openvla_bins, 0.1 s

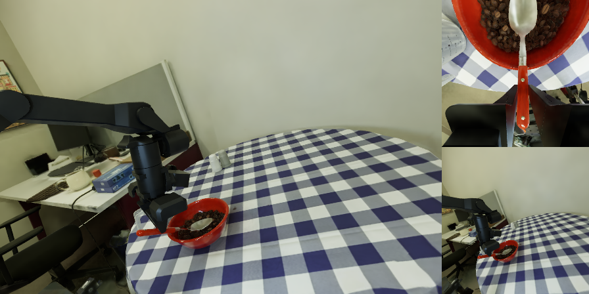R -135 176 483, 12 97 22, 62 10 -78, 13. Camera 362, -31 -90 -30

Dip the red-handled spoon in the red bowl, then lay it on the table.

126 118 122 132 128 124 0
